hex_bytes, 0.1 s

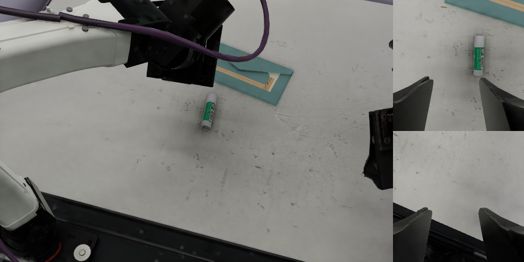R 280 509 255, -11 82 57, 98 0 19, 56. L -17 552 458, 12 76 64, 98 0 -18, 55. Camera 702, 0 86 52, 100 0 0

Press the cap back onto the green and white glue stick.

80080080080080080060080080080080080080067C
